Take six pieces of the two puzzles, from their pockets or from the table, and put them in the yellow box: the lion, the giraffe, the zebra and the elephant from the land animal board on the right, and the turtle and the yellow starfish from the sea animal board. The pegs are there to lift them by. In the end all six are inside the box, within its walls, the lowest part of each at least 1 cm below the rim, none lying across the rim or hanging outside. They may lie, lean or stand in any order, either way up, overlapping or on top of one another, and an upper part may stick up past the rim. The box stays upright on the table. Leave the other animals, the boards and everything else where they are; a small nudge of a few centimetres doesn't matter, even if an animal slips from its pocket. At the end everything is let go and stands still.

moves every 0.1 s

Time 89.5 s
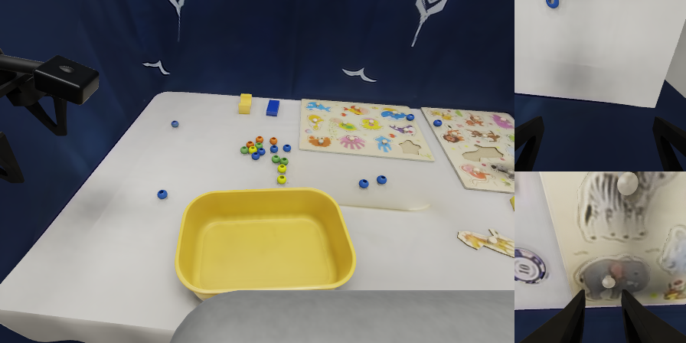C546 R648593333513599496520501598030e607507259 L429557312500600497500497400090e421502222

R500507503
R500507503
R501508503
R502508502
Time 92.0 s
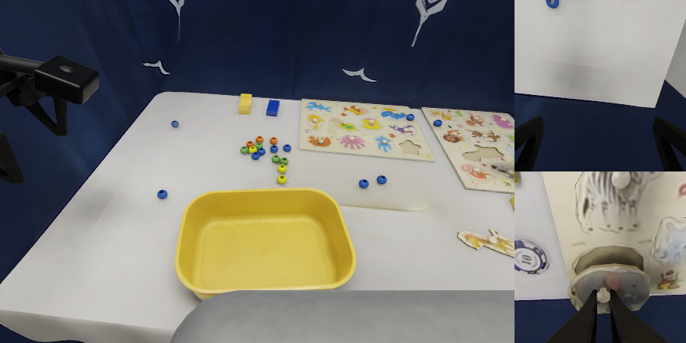C546 R648589334513599497519501598010e607506259 L429557312500600497500497400090e421502222

R500486500
R499500498
R499501497
R499501497
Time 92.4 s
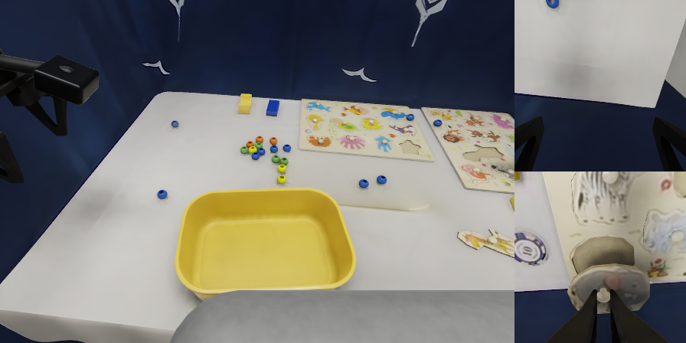C546 R649585335514599499520499598010e606505257 L429557312500600497500497400090e421502222

R499501497
R499501498
hold
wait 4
R488485497
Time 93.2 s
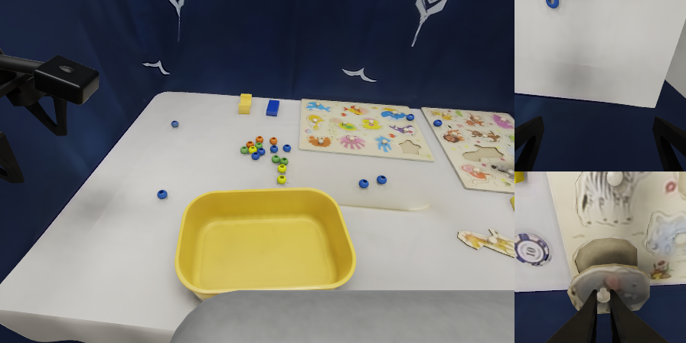C546 R647585334513599497519501598010e606504256 L429557312500600497500497400090e421502222

R476471495
R469467497502497500490
R470472499503495500490
R468486493501494501490
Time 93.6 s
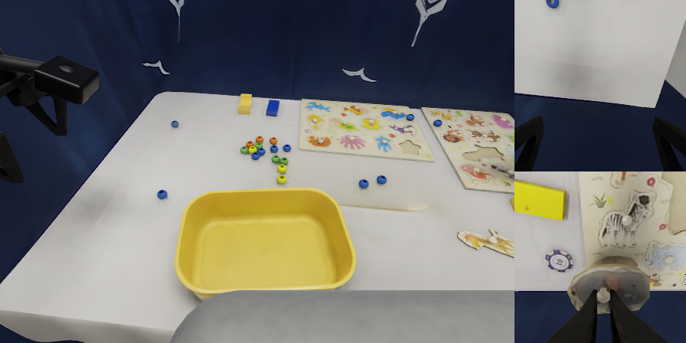C546 R635576332512599498513501599010e605500248 L429557312500600497500497400090e421502222

R467492491500494501490
R466491493501494501490
R466492495501494501490
R466495494501494501490
